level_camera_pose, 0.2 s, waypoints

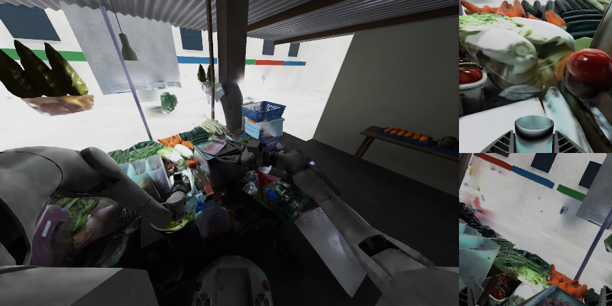R -30 351 561, -88 9 46, 39 -41 82, 104. L -303 607 619, -25 39 89, 96 0 27, 30. Base. Camera 722, 0 55 83, 100 0 0
R493588390412509546539459582104 L424652405475539589596500527030 B500500500

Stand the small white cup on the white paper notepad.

R493588390412509546539459582105 L423653405474535590596500527029
